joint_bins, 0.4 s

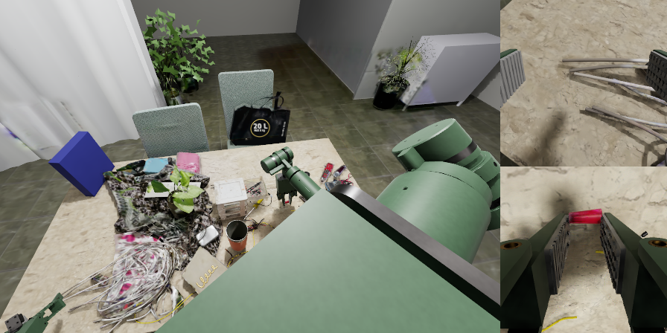R joints 118 -96 100 66 -15 -97 -158, 396 -528 38, -9 -9 -99, -48 -87 12, 24. L joints -79 -90 105 -100 18 45 -21, 608 417 126, 73 0 -69, 0 -100 0, 85. Torso joints 319. Base. Head -40 49. Camera 102 -41 920, 51 -43 -75, -64 -76 0

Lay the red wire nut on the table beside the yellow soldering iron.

125 135 115 121 143 136 139 58 128 128 128 128 128 128 128 255 128 128 128 128 128 128
